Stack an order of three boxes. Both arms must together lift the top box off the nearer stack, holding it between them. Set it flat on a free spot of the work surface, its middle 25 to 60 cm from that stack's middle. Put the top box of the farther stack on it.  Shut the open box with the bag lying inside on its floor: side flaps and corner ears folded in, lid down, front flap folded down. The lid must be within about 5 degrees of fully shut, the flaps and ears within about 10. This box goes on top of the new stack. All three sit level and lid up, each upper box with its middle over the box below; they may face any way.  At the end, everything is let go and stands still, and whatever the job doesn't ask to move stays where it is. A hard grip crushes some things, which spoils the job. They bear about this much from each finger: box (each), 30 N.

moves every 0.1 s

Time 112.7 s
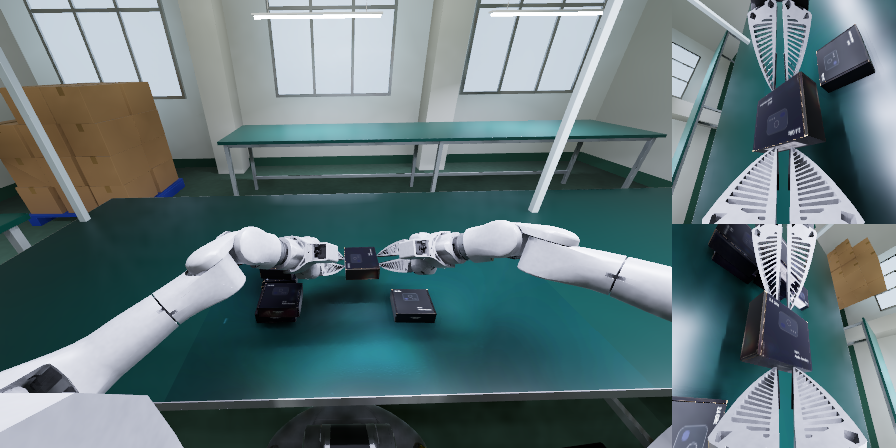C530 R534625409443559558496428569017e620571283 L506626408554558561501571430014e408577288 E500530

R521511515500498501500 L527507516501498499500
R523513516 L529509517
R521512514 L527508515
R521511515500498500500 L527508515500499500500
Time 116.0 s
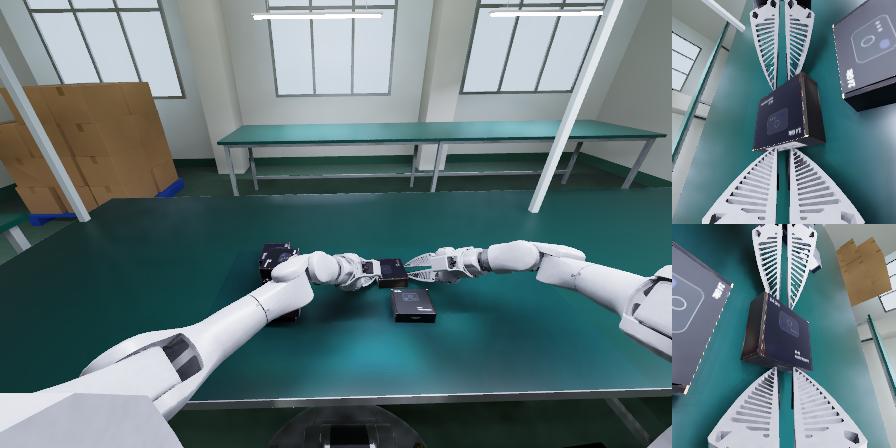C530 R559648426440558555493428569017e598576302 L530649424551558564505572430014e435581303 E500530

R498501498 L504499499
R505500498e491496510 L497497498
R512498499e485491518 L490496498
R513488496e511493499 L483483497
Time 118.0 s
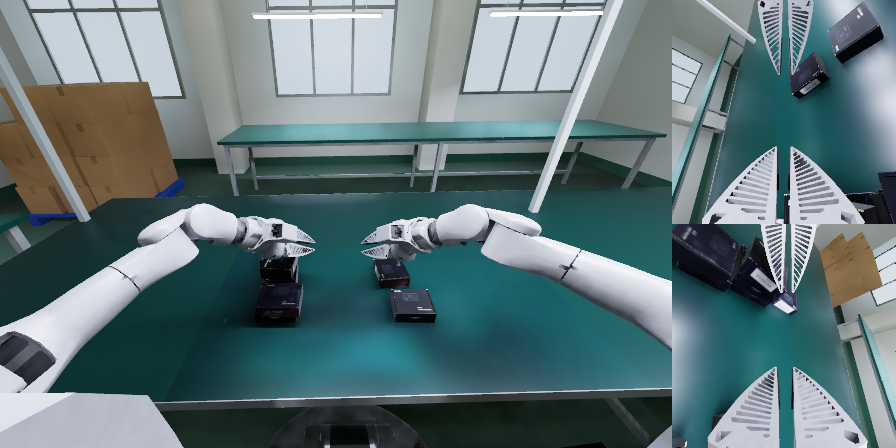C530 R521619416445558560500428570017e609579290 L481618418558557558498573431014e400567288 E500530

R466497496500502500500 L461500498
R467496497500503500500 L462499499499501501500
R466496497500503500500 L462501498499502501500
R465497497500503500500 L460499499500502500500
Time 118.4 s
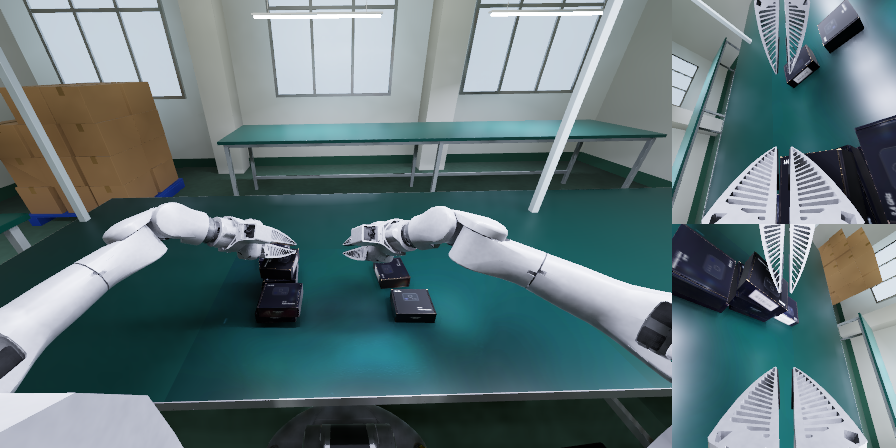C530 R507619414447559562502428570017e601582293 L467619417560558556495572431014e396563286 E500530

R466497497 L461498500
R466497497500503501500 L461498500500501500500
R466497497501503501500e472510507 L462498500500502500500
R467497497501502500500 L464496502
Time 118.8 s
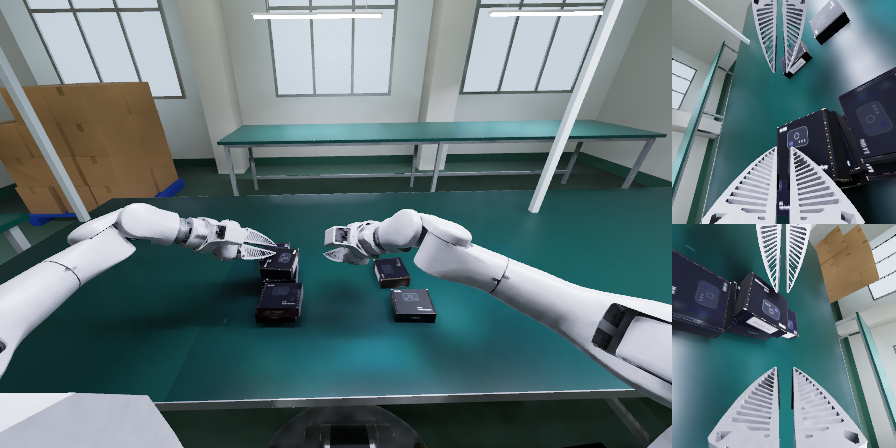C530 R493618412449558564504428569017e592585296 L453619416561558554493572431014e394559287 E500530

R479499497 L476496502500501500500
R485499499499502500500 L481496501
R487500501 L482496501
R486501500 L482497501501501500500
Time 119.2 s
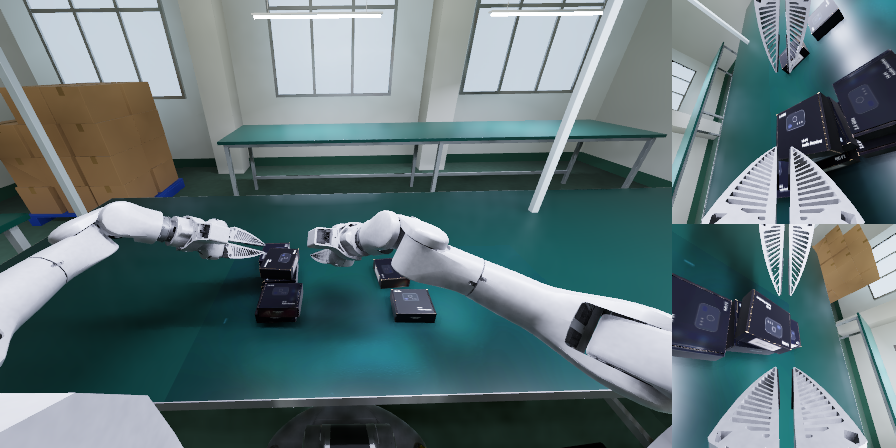C530 R485618410450558564505428570017e586586298 L445618416562558553492572431014e394557288 E500530

R490500501500502500500 L484498501
R493501502 L488497502
R495501502 L492498501
R497501503 L493498501
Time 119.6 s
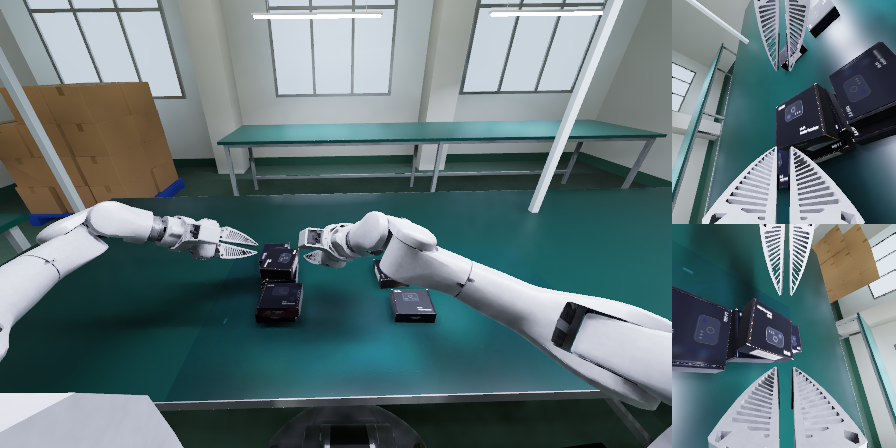C530 R480618409450558564506429570017e582587299 L441618415562558553491572431014e394555290 E500530

R497501503 L492498501
R497501503 L492498501500501499500
R497501503500502499500 L493498501
R500501503 L496496502
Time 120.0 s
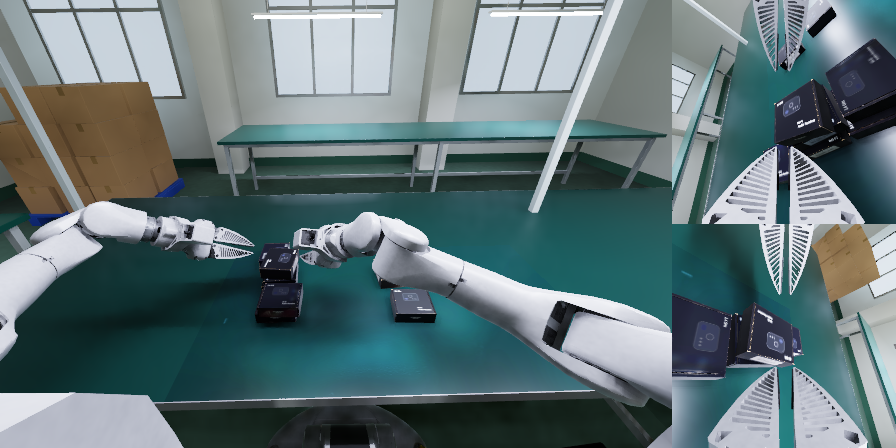C530 R478618409451558564506429570017e580587299 L438618415563558552491572431014e395554292 E500530

R502500503 L499497502
R504501503 L500498501
R504502503
R504502503
R503502502
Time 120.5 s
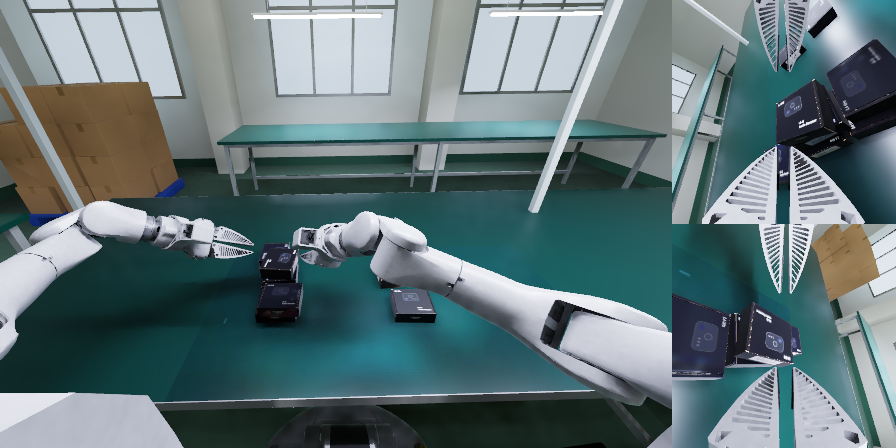C530 R478618410451559565507429570017e580587299 L438618415563557552491572431014e395554292 E500530

R502501501
hold
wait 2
R497514505500499500500 L503515502499498500500
R494528508 L507529504
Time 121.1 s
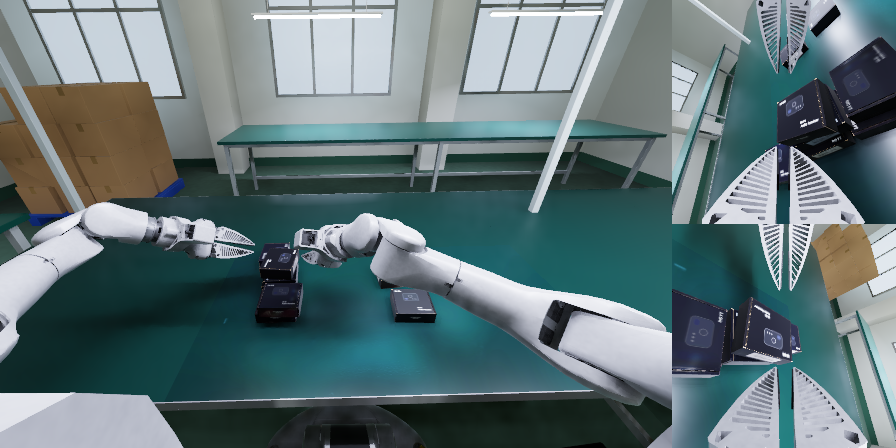C530 R479620412452558566506428569017e579587299 L439620416563557553492572431014e395555292 E500530

R491532505500498501500 L509534502499498501500
R488529501 L512526501
R486525500 L514523500
R484515497 L513516498
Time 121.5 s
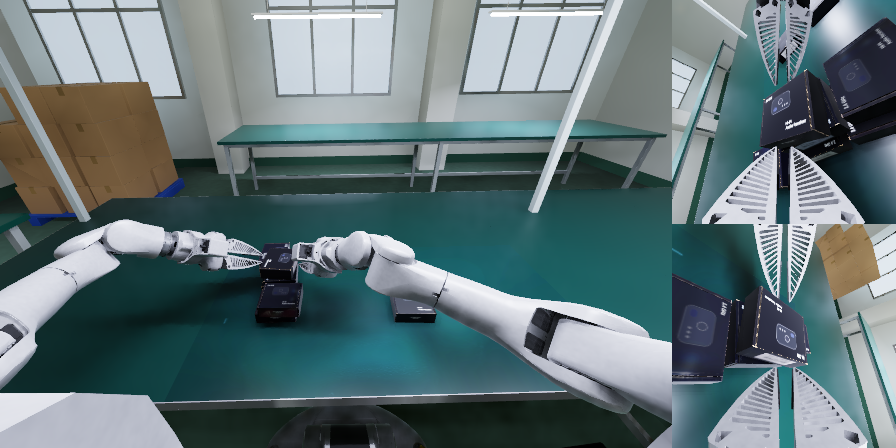C530 R475630414451558565506427568017e575589298 L443629417562558554493572431014e397558292 E500530

R485507496 L511509497
R491496495 L506498496
R495488495 L502490495
R494479494 L501482494
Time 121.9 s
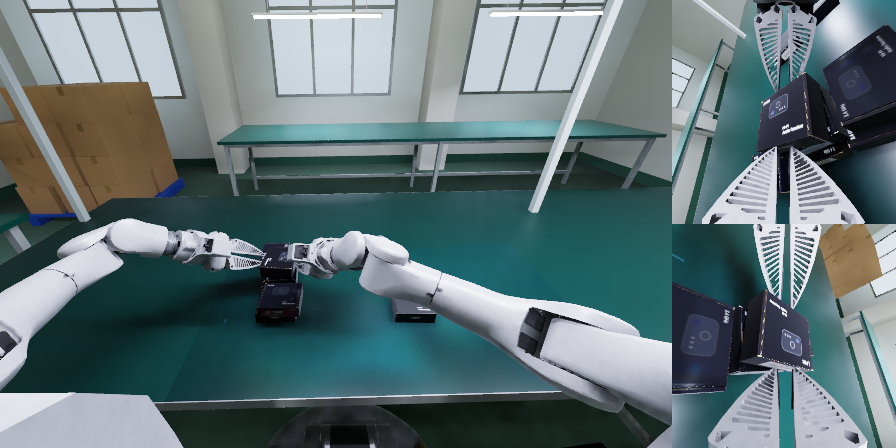C530 R473629413451558565506428569017e574589298 L445627416561558554493572431014e396559290 E500530

R494473494 L501477495
R495480496 L502486497
R495491497 L502496498
R496496498 L502500499
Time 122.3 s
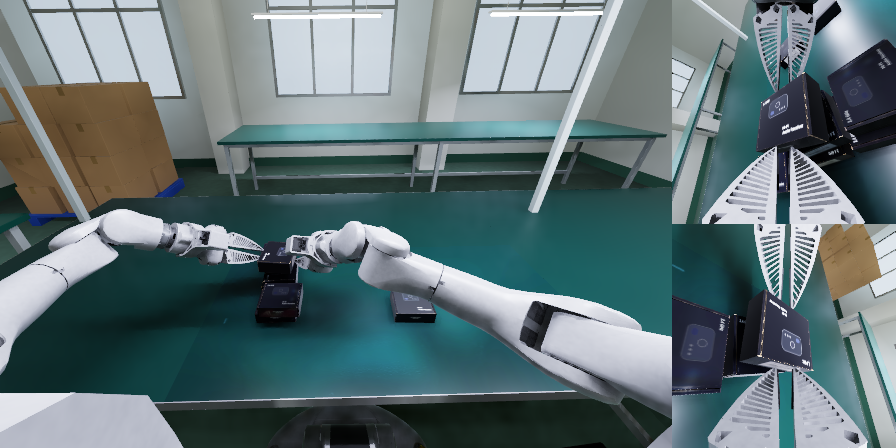C530 R473624412451558565506428569017e575588300 L445623415561558554493572430014e394558287 E500530

R496496498 L502500499
R496496498 L502500499
R496496498 L502500499
R496497498 L502500499
R496497498 L502500499
R496497499 L502500499
R496497499 L502500499
R496497499 L502499500
R496497499 L502499500
R496497499 L502500500
R496497499 L502500499
R497497499 L502500499
R497497499 L502499500
R511497500500498500500 L517499500501499499500
R526497501500497500500 L532500501
R528501499499497501500 L533503498500499500500
R528503498 L534504498
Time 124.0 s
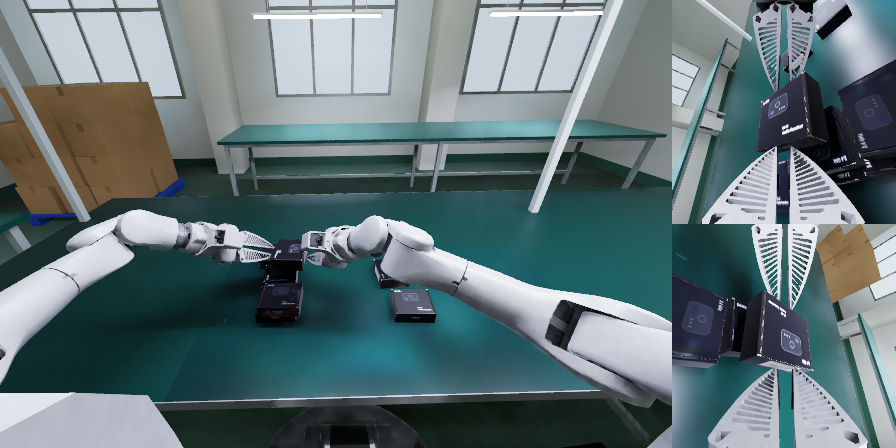C530 R483622414449558564504428569017e583587299 L454621416560557556495572431014e395561285 E500530

R531503499500497500500 L537504499499499501500
R528503499 L534503499
R530503499 L535503498500499500500
R532502498499498501500 L538503499
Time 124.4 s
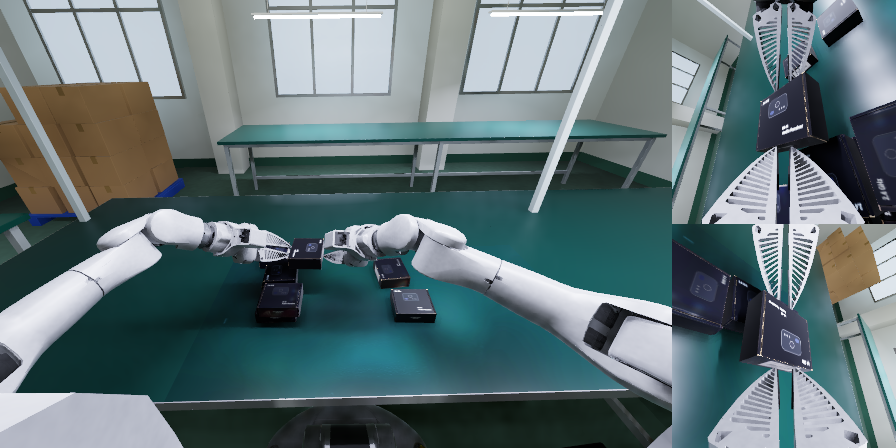C530 R496622415448558563503428569017e593585296 L467621417558558557497572431014e397565285 E500530

R529503498 L535504498
R529504498500497500500 L534503499500499500500
R531503498500497500500 L537502500
R530504500 L536501499
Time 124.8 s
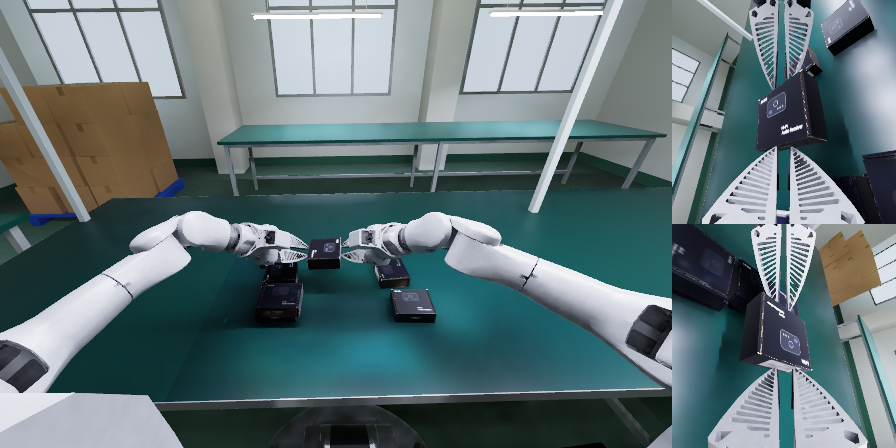C530 R509622416447558562501427569017e601583292 L480623417557558558498572431014e401569287 E500530

R530505501499498500500 L536501501500499499500
R532506501 L538500503
R529506501499498500500 L536500502
R529506502 L535500504500499500500
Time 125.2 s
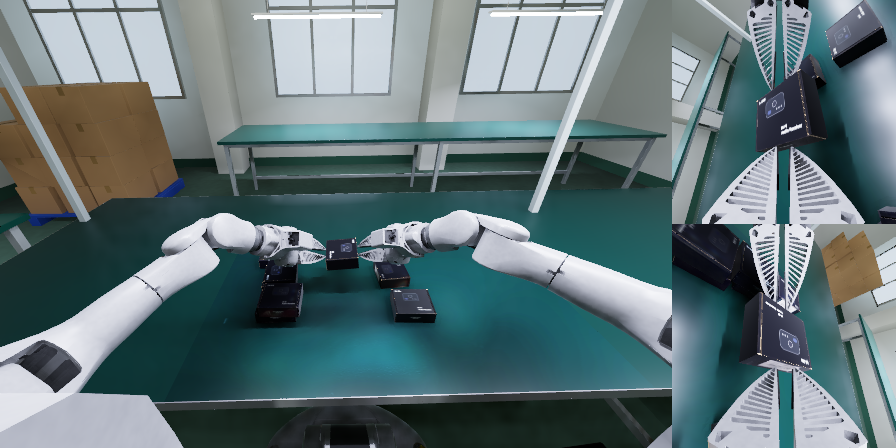C530 R521623418446558560499428569017e607580290 L492624418556558559499571430014e406573290 E500530

R532506504499498501500 L538500506
R529506504 L535499505
R528506504500498500500 L535499506501499499500
R530505504500497501500 L537502507
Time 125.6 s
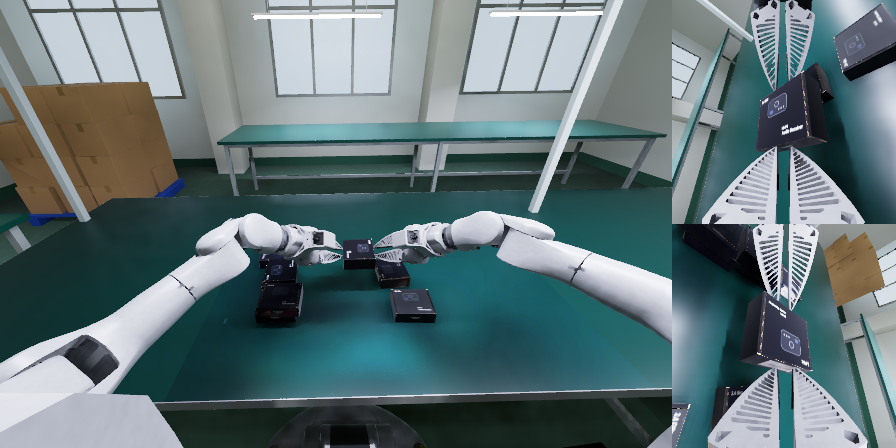C530 R534626420444559559497428569017e611577289 L505626420555558560501571430014e414576295 E500530

R529503505 L534501505
R529501506 L534500506501499500500
R531502507500498500500 L537501507
R528501507 L534500506500499500500
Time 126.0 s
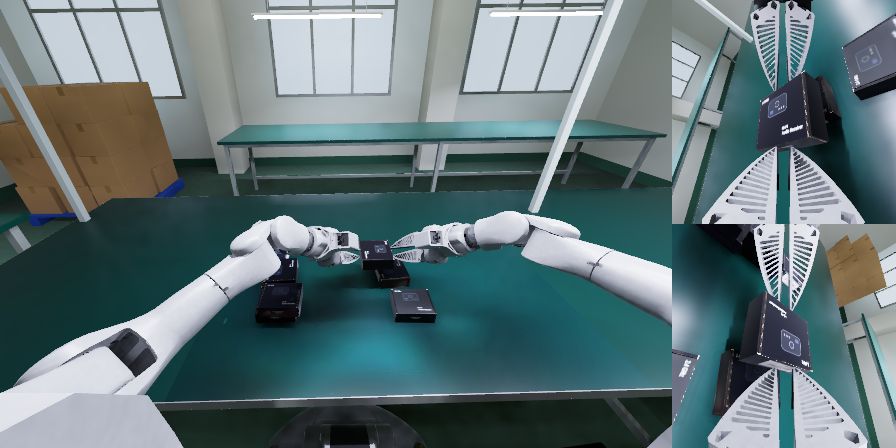C530 R547627423443559557496428569017e612575290 L518627422554558561502571430014e422578300 E500530

R526504507 L531503506501499500500
R524508505500498501500 L530507506501499500500
R517508503 L523507504
R509509503 L515509504
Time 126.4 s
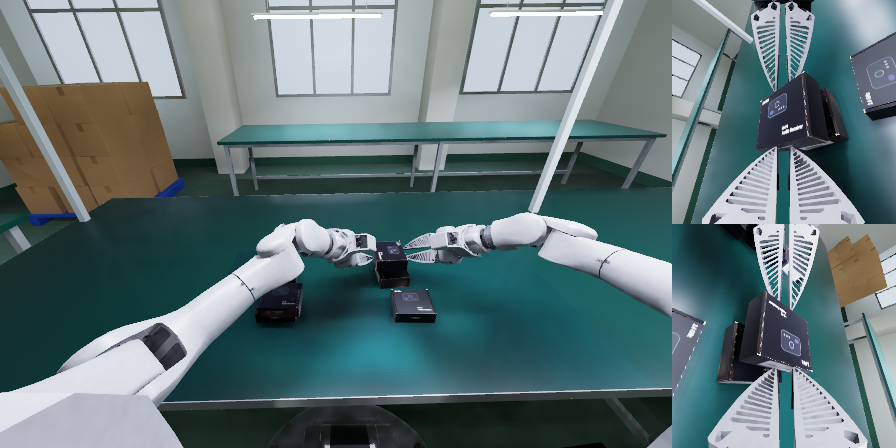C530 R557631425442559557495428570017e611574293 L528631424553558562503571430014e430579303 E500530

R504513501 L510513503500499500500
R503513501 L509512501
R502510501 L507509501
R499509500 L505508501
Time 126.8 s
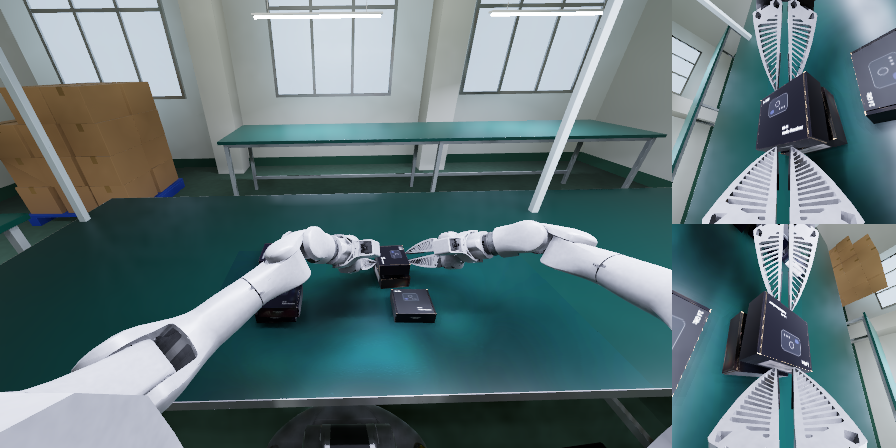C530 R559635425442559557495428569017e609575294 L530635425553558562504571430014e433579304 E500530

R498508500 L504507500
R498507499 L503506500
R498507499 L504507500
R498508499 L504507499
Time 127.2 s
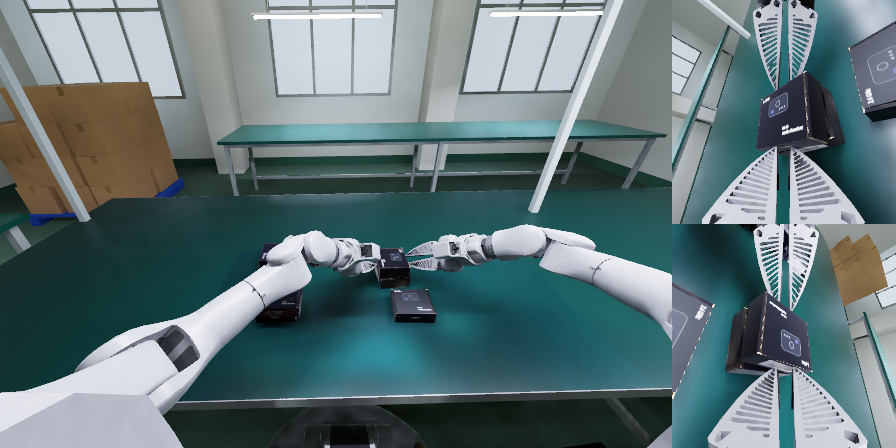C530 R559638425442558557495428569017e607576295 L530638425552558562504571430014e434580304 E500530

R497508499 L503507499
R497505499 L503504499
R497502499 L503501499
R497501499 L503501499
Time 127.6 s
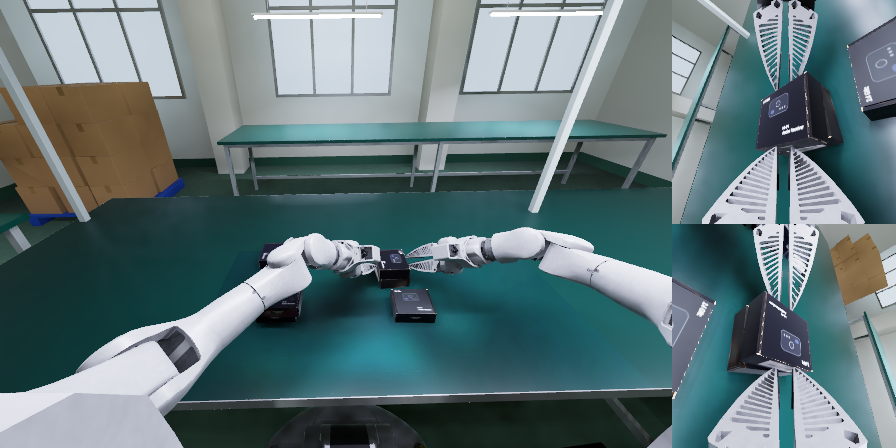C530 R559639426442558557496428569017e606576296 L530639425553558562504571430014e434580304 E500530

R497501499 L503501499
R497501499 L503501499
R497501499 L503501499
R497501498 L503501499
R497501498 L503501499
R497501499e496502502 L503501499
R497501499e496502502 L503501499
R497503497 L503501499
R498501498 L503501499
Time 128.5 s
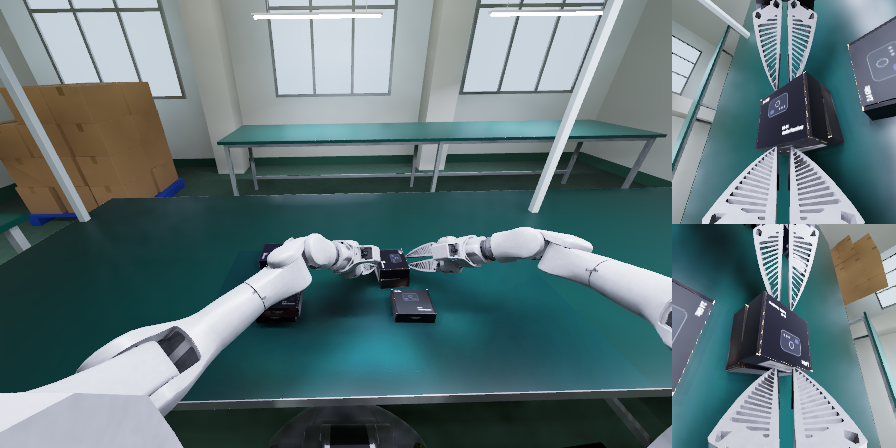C530 R559639426442558557495428569017e606576296 L530639425552558562504571430014e434580304 E500530

R498501498 L503500499
R505500498 L496499498
R512499499 L489498498
R516484498 L485484497
R518469499 L484472496
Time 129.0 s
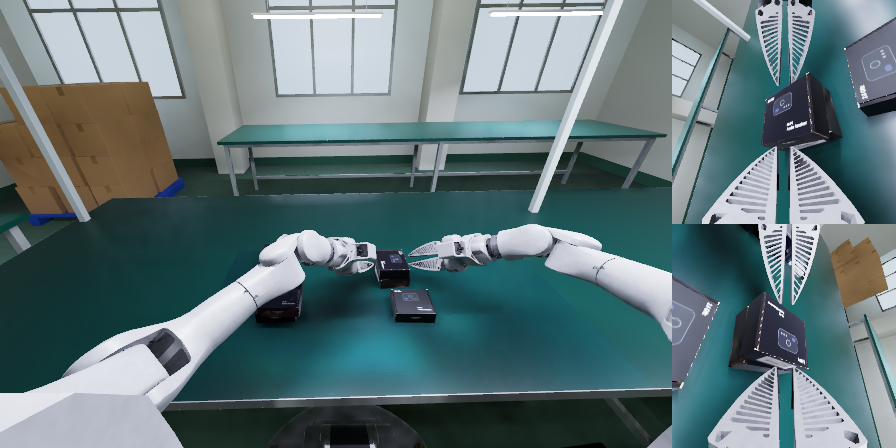C530 R561635425440558556495428569017e608575295 L527634423553558562503572430014e430580302 E500530

R519469492 L489472491
R518480483 L492478485
R517494472499502499500 L497491477500501501500
R517505466499503499500 L499502473
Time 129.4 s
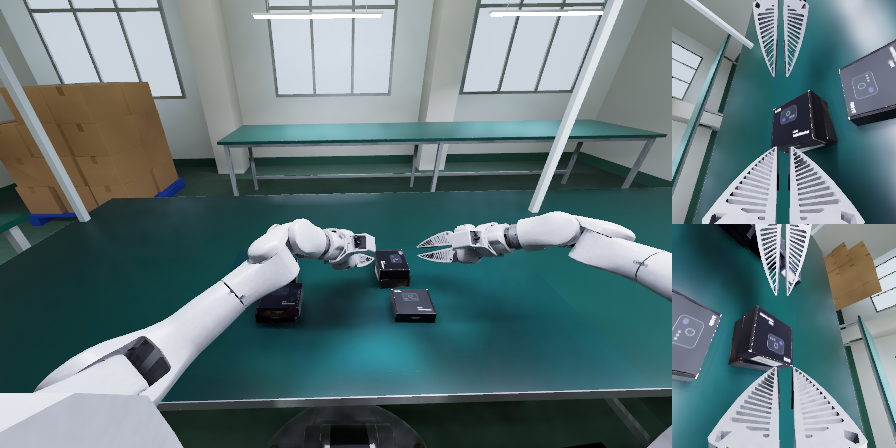C530 R566625418441557557496427568017e618571286 L527626416555557561503572430014e425581299 E500530

R514511473498502499500 L498507479500501501500
R514513473498502499500 L500510478
R514510470500503499500 L501511474500501501500
R514514469499503499500 L501511474
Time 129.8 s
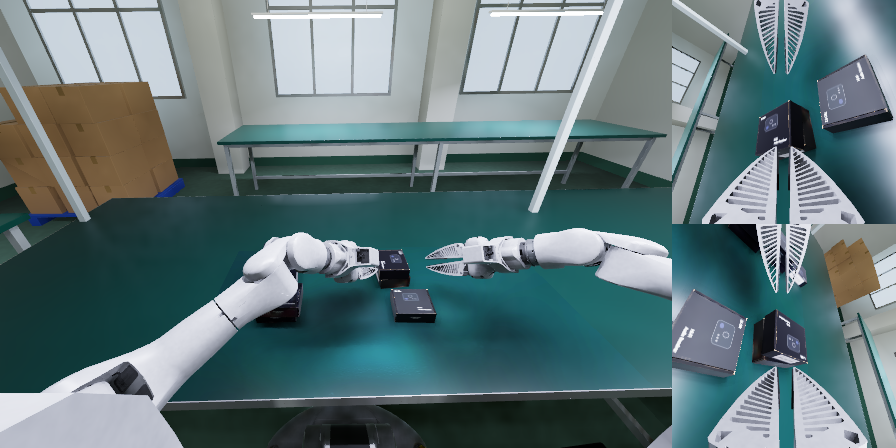C530 R569628407442557558497427569017e626568274 L529628406556557560501572430014e423585293 E500530

R514516467498503499500 L501513474500501501500
R514513468499503499500 L502512474
R514514469e511490472 L501512476501501501500
R511511481e503499482 L499508486
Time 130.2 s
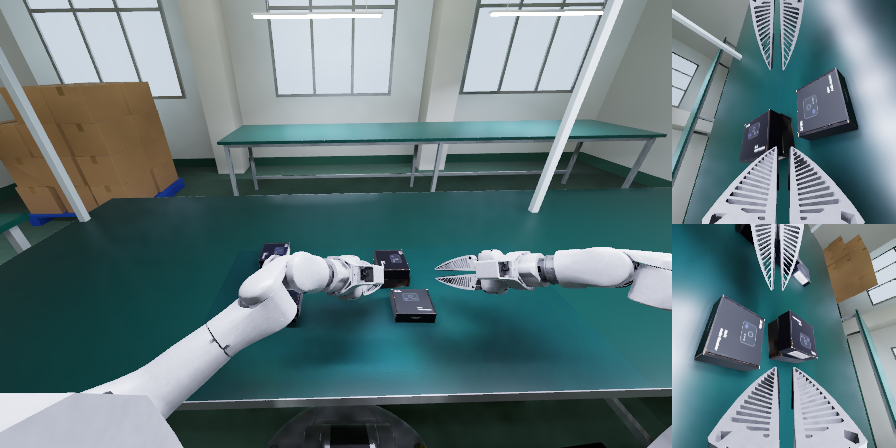C530 R573630397444557560500427568017e631563264 L530632396557557559500572430014e421588287 E500530

R507518479497501499500 L498507489
R505511482 L500505489500501501500
R507507485 L500506489
R507505488 L499506491
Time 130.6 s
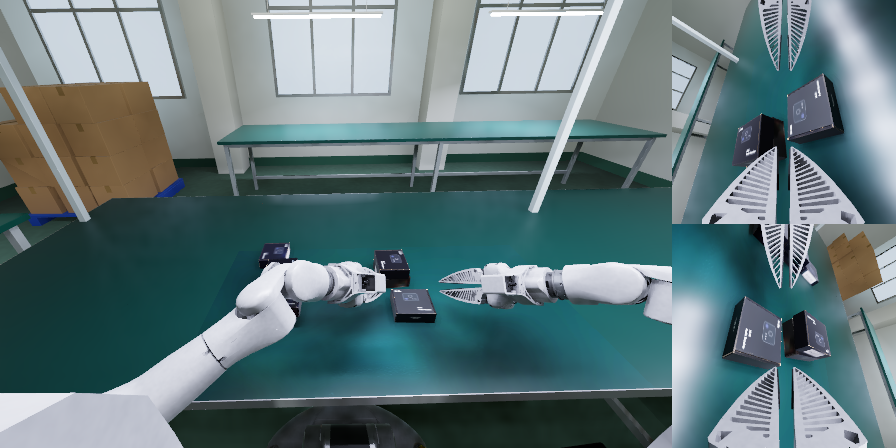C530 R574634390444558559500428570017e633561260 L532633391558557558499572430014e420589284 E500530

R506503490500501499500e500502488 L499505492
R505503492e498507487 L498504495
R504517484497501499500 L498504496
R504513488 L497504496
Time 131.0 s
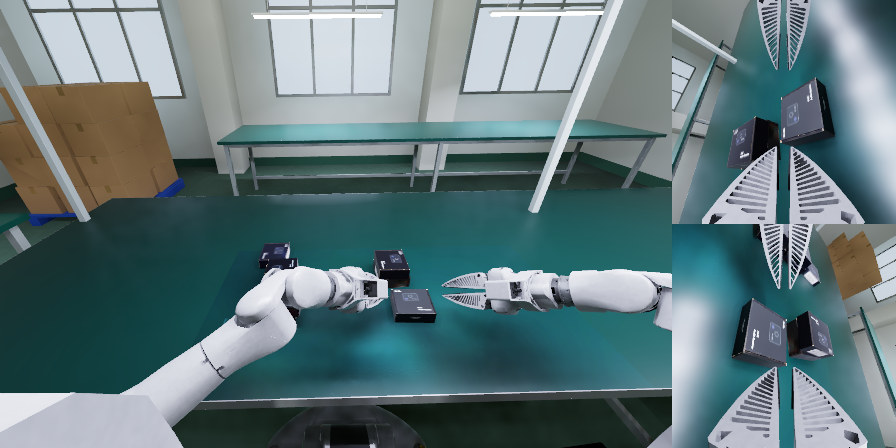C530 R575635387444558560500428569017e633561256 L532634388558558558499571430014e420589282 E500530

R505504493e498505491 L497504496
R505502495e496510490 L497503497501500501500
R503511491 L497502500
R503508495 L498502501
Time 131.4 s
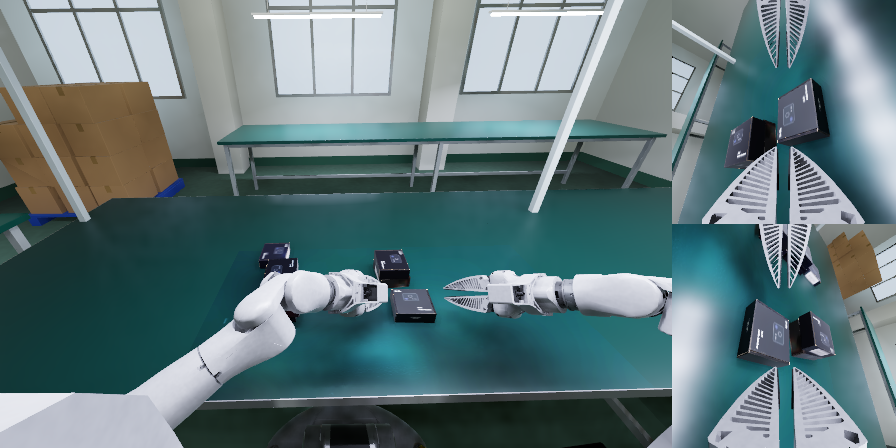C530 R575635385445558560500428569017e632563254 L532635387558558558498571430014e419590281 E500530

R504503500 L498501501
R504502501 L498501502
R503501501 L498501502
R503500501 L498500502
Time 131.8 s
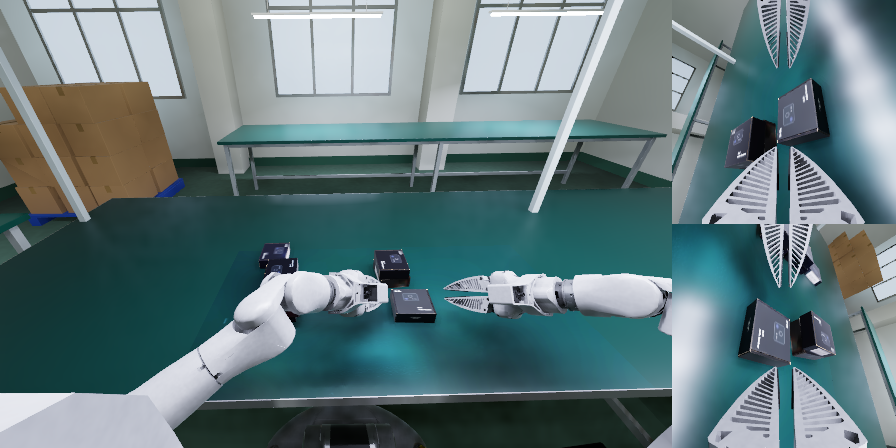C530 R576635385445558560500428569017e632563253 L532635387558558558498572430014e419590281 E500530

R502501500 L499501501
L499501501
hold
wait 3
R497514506 L504514505
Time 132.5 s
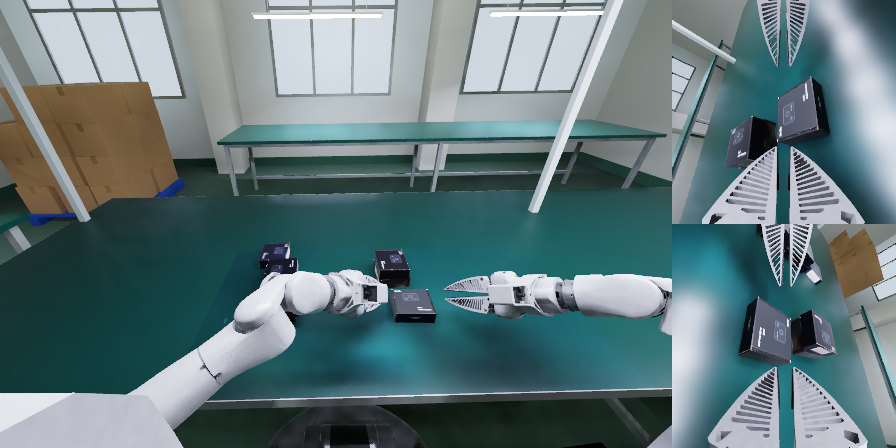C530 R576637385446559560499429570017e631564254 L532637387557558558498572431014e420590281 E500530

R493527510 L508527509
R489523516 L510529510
R487514516e480530509 L512522508
R485513512e482525507 L515518506
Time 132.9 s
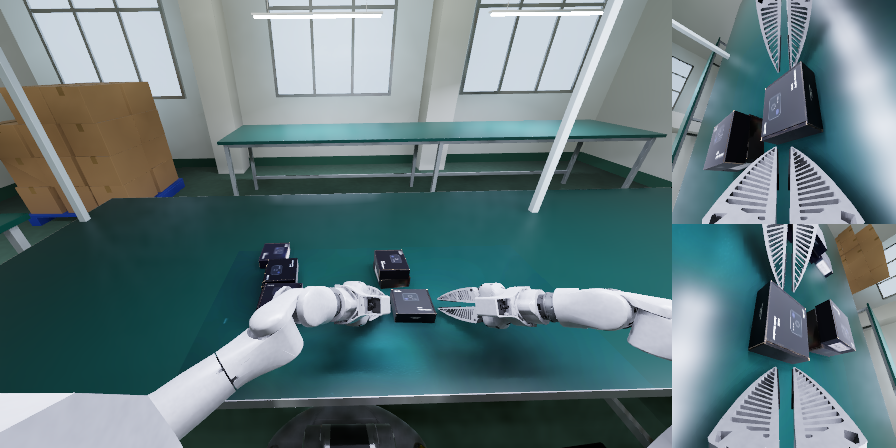C530 R574648388446559560499429570017e625575256 L535648390557558558498572430014e424591283 E500530

R483506506 L515508503
R485500502 L513500501
R490491499 L508490499
R494485498 L502484499
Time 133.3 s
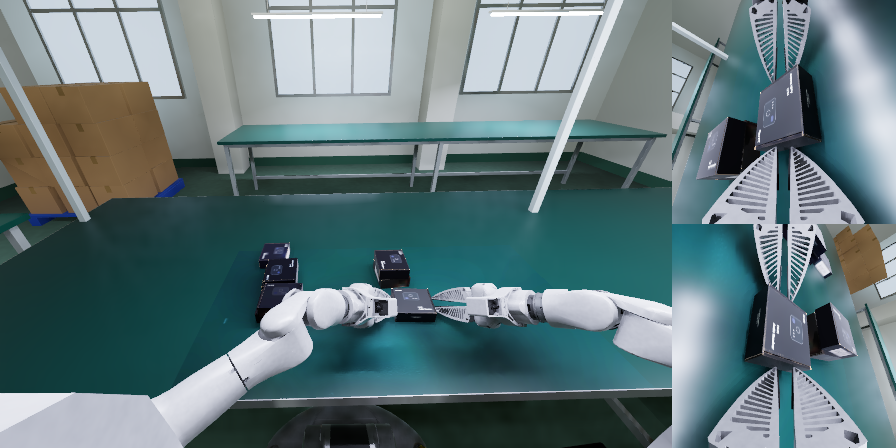C530 R571648390446559560500428570017e624577257 L538648390557558558498572430014e427592284 E500530

R495476496 L502473498
R495470495 L502468498
R494468494 L502464498
R494468493 L502463498
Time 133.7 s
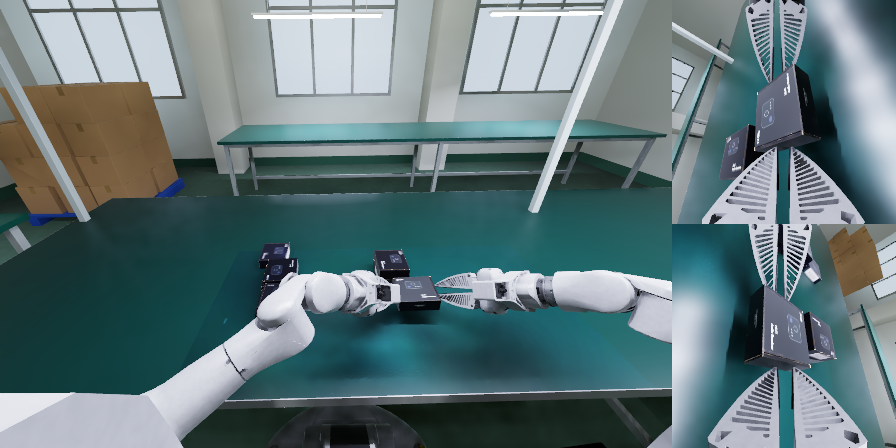C530 R571635390446558561500428569017e628571255 L539636389557558558498572430014e426591285 E500530

R494482494e502498494 L502476500
R494497494e496507495 L502489500
R493503495 L501497500
R494500498 L501497500
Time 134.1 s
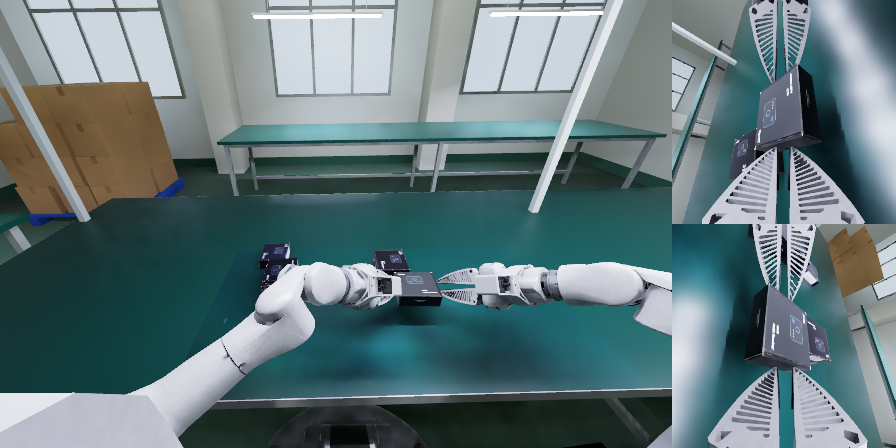C530 R571632388446559560500428570017e628570254 L539633389557558558498572431014e425590286 E500530

R495499498 L502497500
R495499498 L502497500
R495499498 L502497500
R496499498 L502498500
R496499499 L502498500
R496499499 L502498500
R496499499 L502498500
R496499499 L502498500
R496499499 L502498499
R496499499 L502498499
R496499499 L502498500
R496499499 L502498500
R496499499 L502498499
R493487511 L499485511
R491475523500498501500 L496473522500499499500
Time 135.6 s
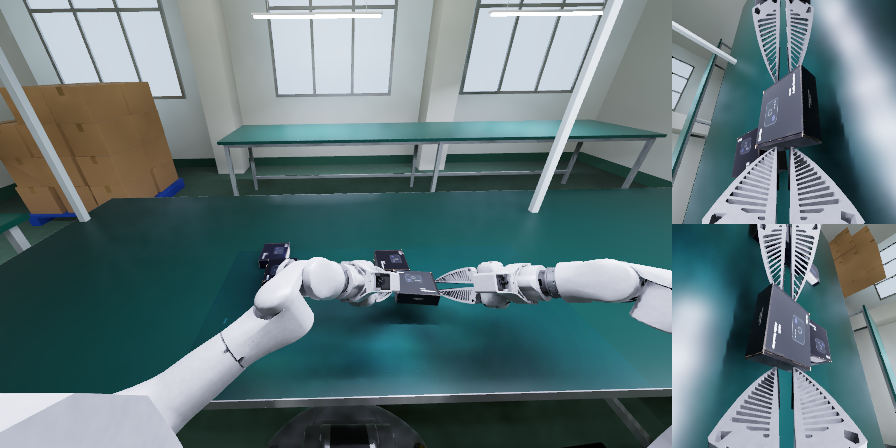C530 R570631390446560559499429571017e627571256 L537630392556558558498572430014e425589288 E500530

R489473535501498501500 L495475531500498499500
R489479540502498501500 L497485531500498499500
R491482533503498501500e484515530 L498491523
R491484534503498502500 L499494523500499499500
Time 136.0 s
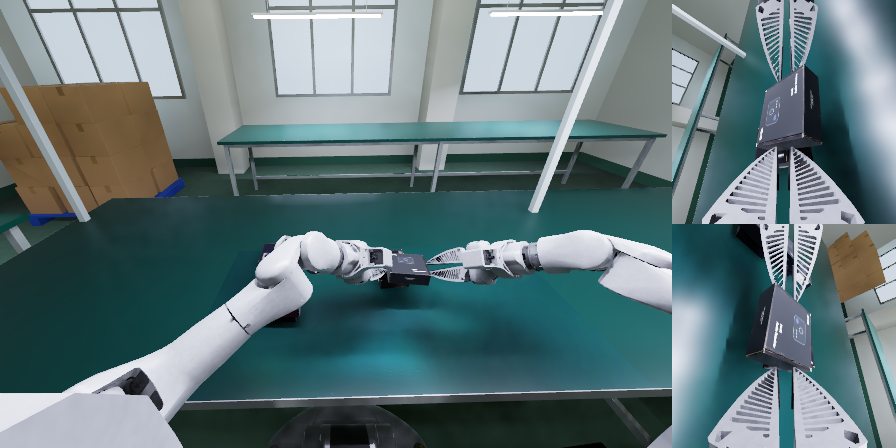C530 R566626402444559558497429570017e622576268 L534625403554558560500572430014e427586294 E500530

R489492535501498501500 L497497529
R490491534 L497496528500499499500
R489489536502498501500 L497496528500498499500
R490494535501497501500 L498498528
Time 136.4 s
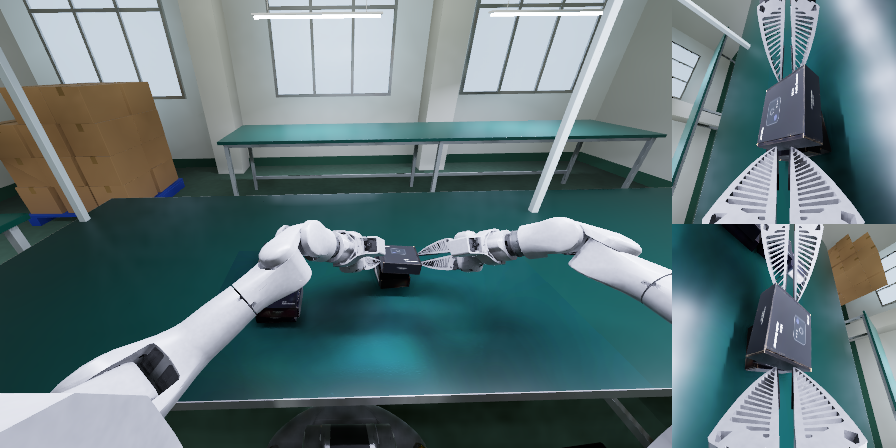C530 R563627414443560556496429571017e614579281 L531625415553559561502571430014e429583299 E500530

R490492533502498501500 L498498525
R491494527502498501500 L499501519501499499500
R493500520 L500504515
R494501516 L502505511
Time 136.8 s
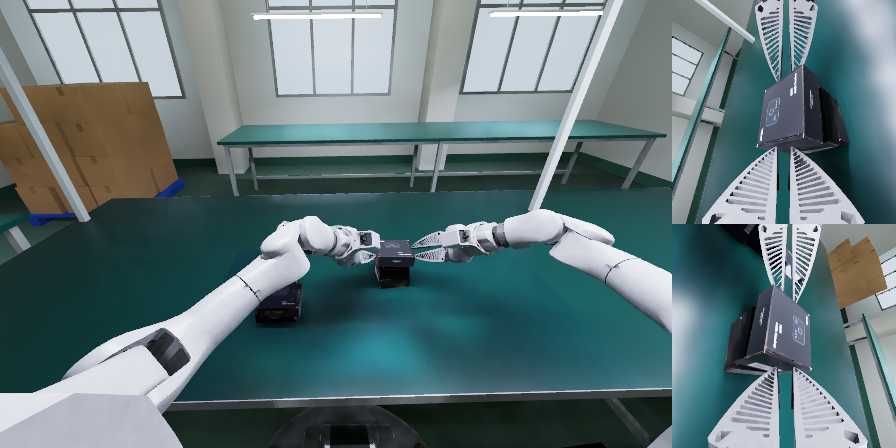C530 R561628423441559556495429570017e607578292 L529627423552558563503572431014e431580302 E500530

R495501513 L502504508
R496502508 L503504504
R497503505 L504505501
R498504503 L504506500
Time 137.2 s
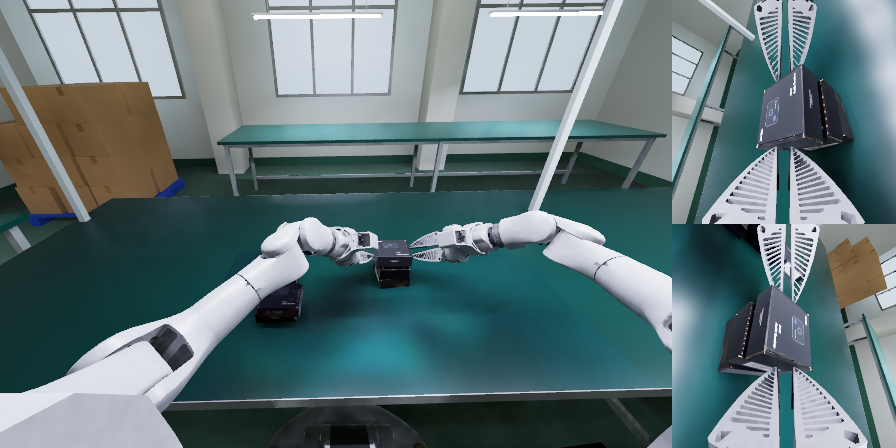C530 R560630425441559556495429570017e604578295 L528629425552558563503572431014e432580303 E500530

R498505503 L505506499
R498505503 L505507499
R498504502 L505506499
R498501502 L505503498
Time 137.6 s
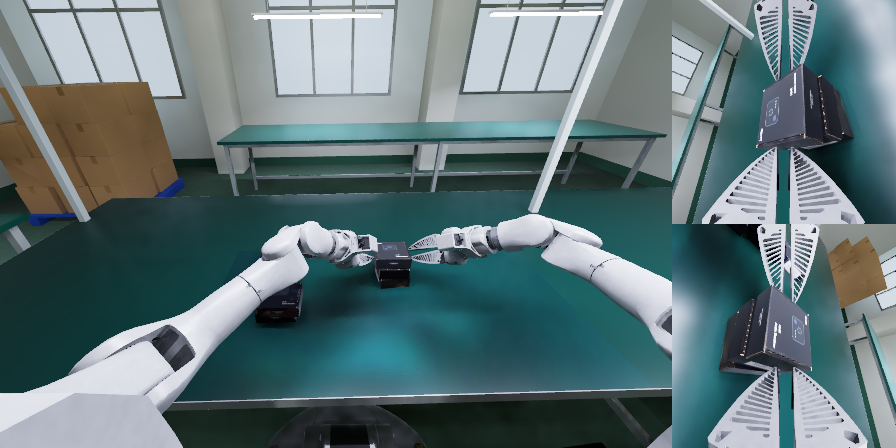C530 R560632426441558556495428570017e603578296 L528631426552558563503572431014e432580303 E500530

R498500501 L505501497
R498499501 L505501497
R498499501 L505501497
L505501497
L504501497
L504501497
L504501498
L504501498
L504500497
L504500497
L504500498
L504500497
L504501497
L504500498
R506498501 L497499497
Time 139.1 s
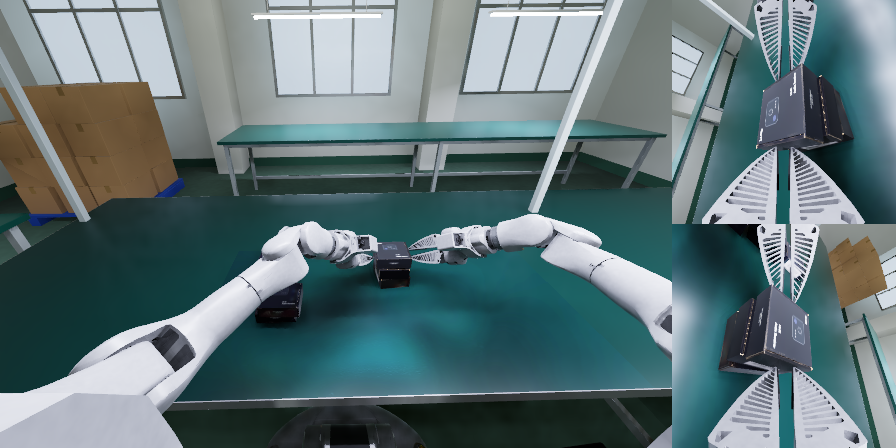C530 R560632426441558556495428569017e603578296 L528631425552558563504572431014e432580303 E500530

R513497501 L490498497
R517484498500500500518 L484485494499500500522
R518471494500500500518 L480475492499499500522
R520463489500500500532 L481468487500498500534
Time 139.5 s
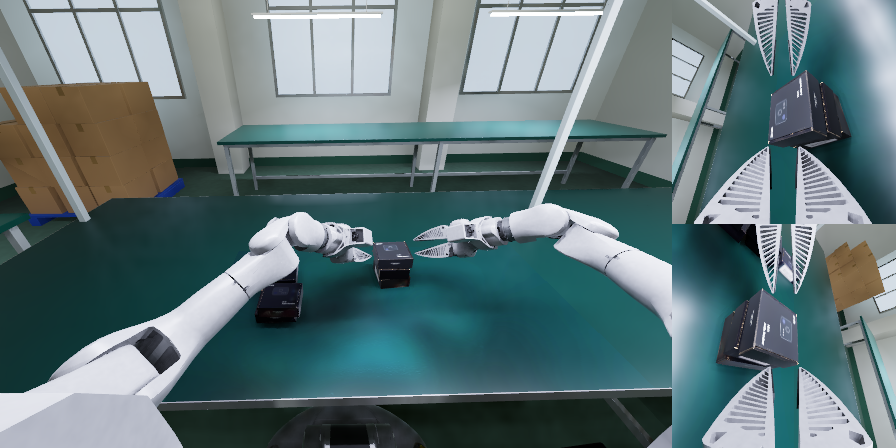C530 R565623424440558555494428569038e607576295 L524623422553557562504572431039e427580301 E500530

R520468482499501500525 L481468482500499500524
R520468477499501500535 L482467479500499501534
R519470473499501499525 L482467477500499501525
R514485482499501499513 L488480487500498501513
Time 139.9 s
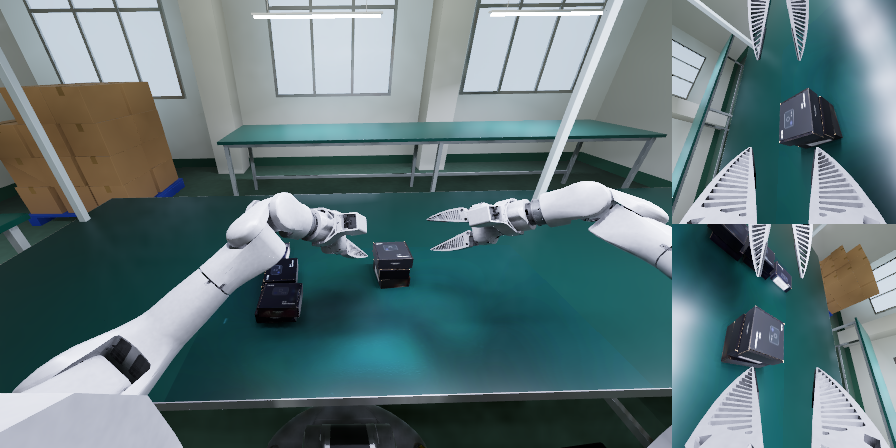C530 R571609417440557556495427569077e616573287 L520609413554557562504572431078e421580297 E500530

R507501492 L491496498
R503504498 L494502501
R502501499 L495502501
R502501499 L495502502
